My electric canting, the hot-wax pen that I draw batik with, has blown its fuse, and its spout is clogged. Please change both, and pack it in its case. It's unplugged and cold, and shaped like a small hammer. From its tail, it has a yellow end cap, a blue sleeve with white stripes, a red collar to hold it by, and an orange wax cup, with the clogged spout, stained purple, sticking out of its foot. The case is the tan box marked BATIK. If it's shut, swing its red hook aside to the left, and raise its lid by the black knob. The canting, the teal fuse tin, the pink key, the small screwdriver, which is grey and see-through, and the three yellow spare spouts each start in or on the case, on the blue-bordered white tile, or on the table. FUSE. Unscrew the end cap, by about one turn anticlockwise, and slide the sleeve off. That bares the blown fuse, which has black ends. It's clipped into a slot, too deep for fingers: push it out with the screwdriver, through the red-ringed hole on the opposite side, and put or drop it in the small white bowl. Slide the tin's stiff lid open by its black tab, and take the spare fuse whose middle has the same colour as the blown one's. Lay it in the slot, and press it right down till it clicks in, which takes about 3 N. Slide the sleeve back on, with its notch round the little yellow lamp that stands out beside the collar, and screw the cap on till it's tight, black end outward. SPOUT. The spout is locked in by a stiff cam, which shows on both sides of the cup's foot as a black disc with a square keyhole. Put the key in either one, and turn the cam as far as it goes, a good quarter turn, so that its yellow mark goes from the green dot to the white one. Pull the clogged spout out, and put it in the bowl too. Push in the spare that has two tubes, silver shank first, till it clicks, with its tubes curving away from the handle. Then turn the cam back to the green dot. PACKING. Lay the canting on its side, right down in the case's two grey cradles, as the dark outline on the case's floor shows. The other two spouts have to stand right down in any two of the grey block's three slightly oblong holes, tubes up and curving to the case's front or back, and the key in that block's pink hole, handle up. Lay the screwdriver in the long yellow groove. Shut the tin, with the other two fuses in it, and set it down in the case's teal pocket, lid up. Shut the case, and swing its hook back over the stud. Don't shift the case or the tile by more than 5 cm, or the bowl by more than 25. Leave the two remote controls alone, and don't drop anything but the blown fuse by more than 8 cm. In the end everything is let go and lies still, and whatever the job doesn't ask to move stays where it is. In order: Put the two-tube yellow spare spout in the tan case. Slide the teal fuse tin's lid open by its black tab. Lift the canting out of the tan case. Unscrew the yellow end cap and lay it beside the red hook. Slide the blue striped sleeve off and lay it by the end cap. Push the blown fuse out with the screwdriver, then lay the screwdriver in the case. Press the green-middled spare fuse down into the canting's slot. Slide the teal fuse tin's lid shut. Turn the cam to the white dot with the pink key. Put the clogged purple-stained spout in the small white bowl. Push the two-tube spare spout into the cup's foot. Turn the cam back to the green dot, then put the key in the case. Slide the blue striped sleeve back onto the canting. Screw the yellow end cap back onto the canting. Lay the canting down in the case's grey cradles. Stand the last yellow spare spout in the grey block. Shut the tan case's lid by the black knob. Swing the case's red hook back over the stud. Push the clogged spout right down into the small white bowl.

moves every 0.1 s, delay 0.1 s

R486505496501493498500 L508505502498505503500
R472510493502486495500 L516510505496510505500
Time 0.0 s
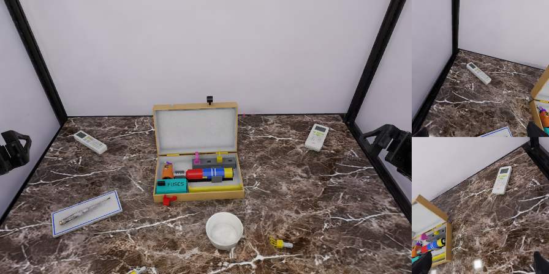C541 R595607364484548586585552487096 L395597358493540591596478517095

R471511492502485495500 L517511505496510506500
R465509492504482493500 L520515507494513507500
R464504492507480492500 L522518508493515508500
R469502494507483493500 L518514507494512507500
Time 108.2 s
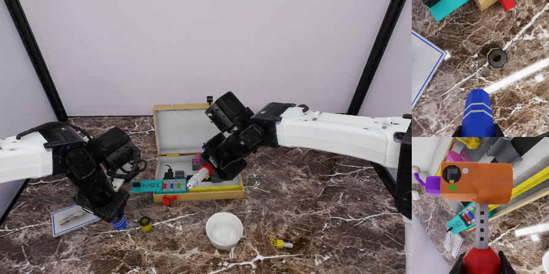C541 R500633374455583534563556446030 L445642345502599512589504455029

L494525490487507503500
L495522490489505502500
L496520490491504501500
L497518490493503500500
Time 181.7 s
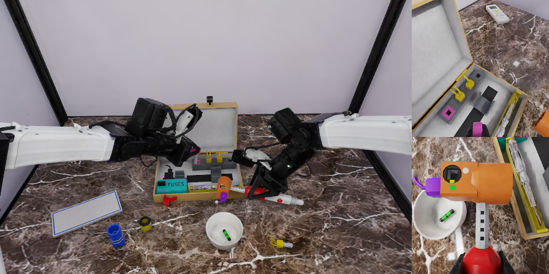C541 R527647363439579490516524596030 L494631388569559542557490419007

R483502508502499498490 L507471462498535493500
R483502508 L507470462498536492500
R484503506 L507474461497536493500
R484503506502499498490 L507480460496536493500
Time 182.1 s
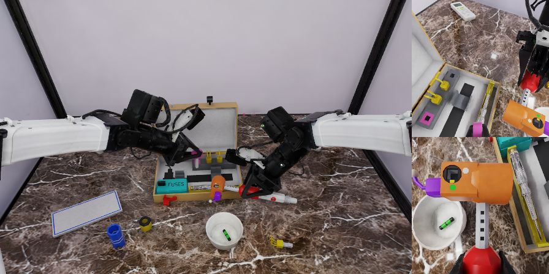C541 R524647364439579490515524596030 L496625382580557520533486407007

R484502507 L507489459495535494500
R484502507 L508501458493534496500
R485502507 L507507460493532496500
R486502507 L506504465493528496500
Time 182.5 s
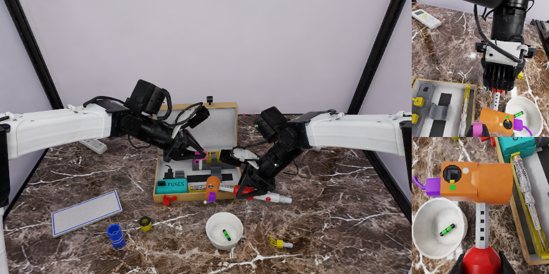C541 R520647364439579489513524596030 L499623376583556496508482402007

R489502507 L506502470495522495500
R492502508 L505500474496517495500
R494502508 L506500477496513494500
R494502508 L506499480497511494500
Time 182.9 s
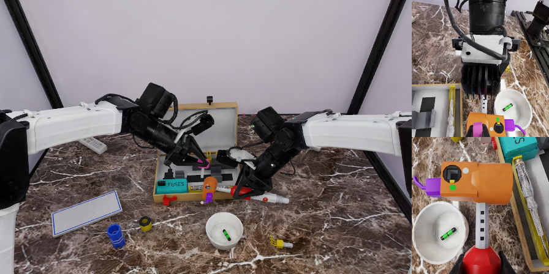C541 R519647364440579489514524596030 L500626372581556485496479402007

R494502508 L508499481497511494500
R494502508 L509499481497511494500
R494502507 L509497482497510494500
R496501504 L507495483497509494500
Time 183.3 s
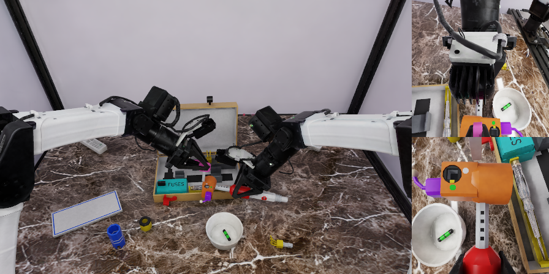C541 R518647365440580490514523596030 L501629372581556482493479403007

R498500502 L505493483497508494500
L504491484498508494500
L504491484498507495500
L504491485498507495500
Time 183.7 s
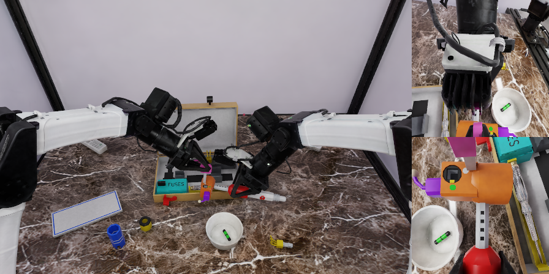C541 R518648366441580491514522597030 L502629371581555481492479403007

L504492486497506495500
L502493489498505496500
L501494493498503497500
L500497496
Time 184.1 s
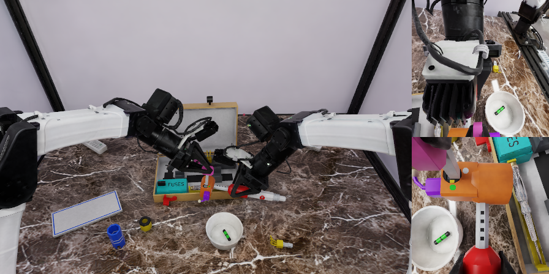C541 R518648366441580491514522597030 L503627368582552476486477404007

L499498498
hold
hold
hold
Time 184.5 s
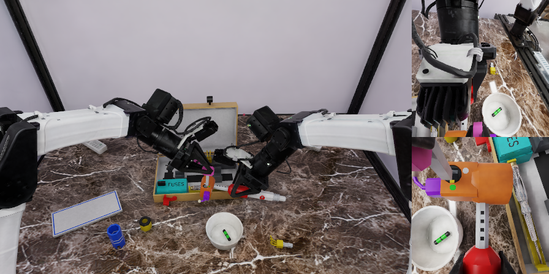C541 R518648366441580491514522597030 L503627367582551475485477404007

L498501501501500502500
L498502501503500504500
L498502501503500504500
L499502503503500503500
L500502504503499503500
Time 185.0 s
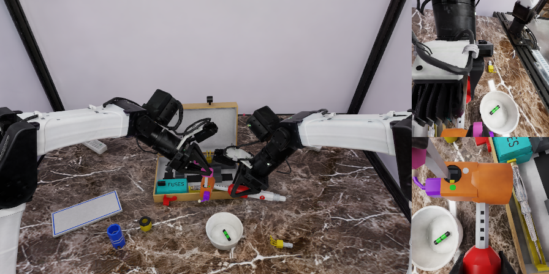C541 R518648366441580491514522597030 L502627366581552473484476404007

L500502505503499502500
L500502505503498502500
L501502505503498502500
L501502505503498502500
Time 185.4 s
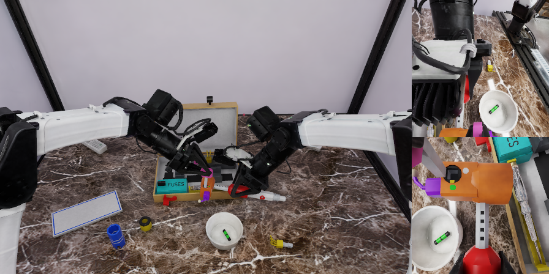C541 R518647366441580491514522597030 L502627366581553473484476404007

L501501505503499502500
L501500504
L501499503
L500502501
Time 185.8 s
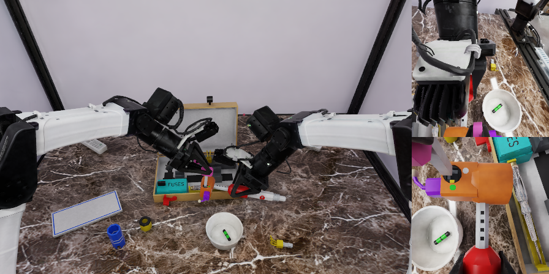C541 R518647366441580491514522597030 L502627368580554476485479403007

L500503500
L500503499
L500502499
L500502500
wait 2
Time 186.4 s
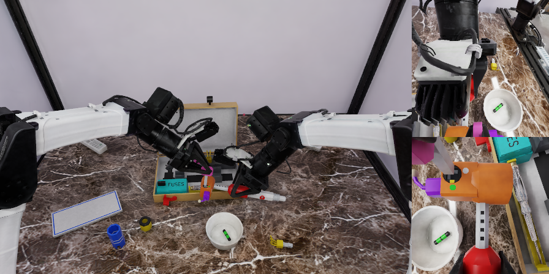C541 R518647366441580491514522597030 L502627367580555476485479403007

hold
L500502500
hold
hold
hold
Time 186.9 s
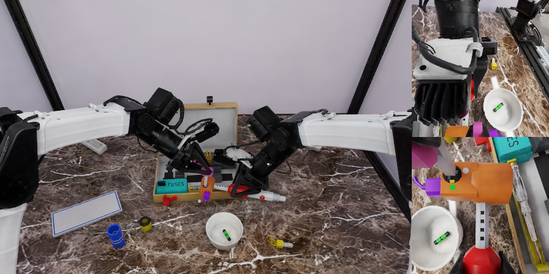C541 R518647366441580491514522597030 L502628368580555476485479403007

hold
L500501500
L500502499
L500503499
L500504499
L500506499
L499507498
L499507498
L499507498
L499507498
L499507498
L500505498
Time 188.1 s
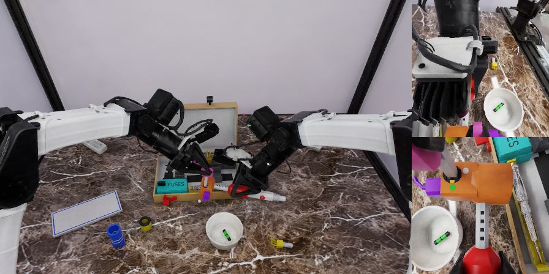C541 R518647366441580491514522597030 L502629367580555476485479403007

L500502499
hold
hold
hold
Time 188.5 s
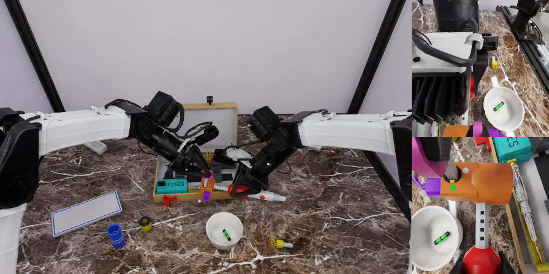C541 R518647366441580491514522597030 L502630367580555476485479403007

L500500500500493501500
L500500501501487503500
L500498502502480504500
R498498501 L499496504502476507500
R497498502 L499497505501473508500
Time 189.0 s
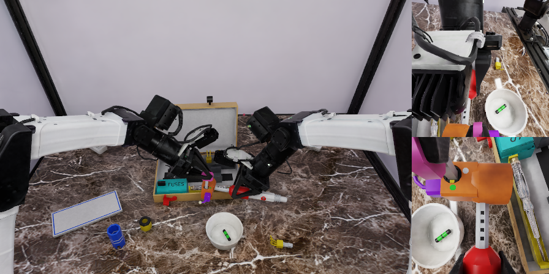C541 R518648365442581490515523596030 L502631366582556486496482402007

R498498502 L499497506500472507500
R498498502 L498497506500471507500
R498498502 L498497507500471506500
R498498502 L497497507500470506500
